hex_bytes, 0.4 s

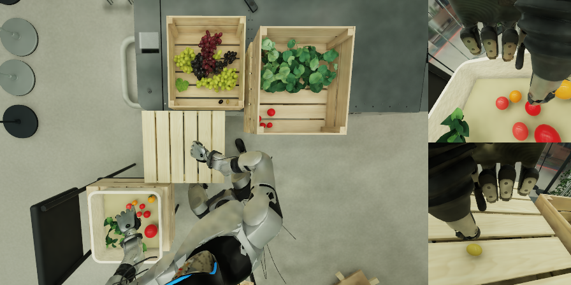R -74 802 -118, -4 99 -13, -96 0 28, 34, tips -19 68 141, -20 119 145, -20 81 88, -31 82 80, -48 89 77. L -359 717 -401, -7 97 -21, -50 15 85, 46, tips 4 63 143, 3 125 144, 11 84 89, 24 88 82, 39 94 78. Camera 987, 0 99 -10, 100 0 0

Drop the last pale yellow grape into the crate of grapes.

7A07A295B8008008008958008008008008008008008008008008008008008008008008008008008008006D7800800800800800800800800800800800800800800800
